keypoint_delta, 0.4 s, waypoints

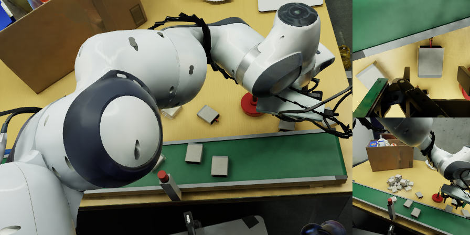R 109 822 482, 0 100 0, -95 0 30, 68. Camera 871, -19 84 52, 98 22 0

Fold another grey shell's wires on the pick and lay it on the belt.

R499535500505500498496500501
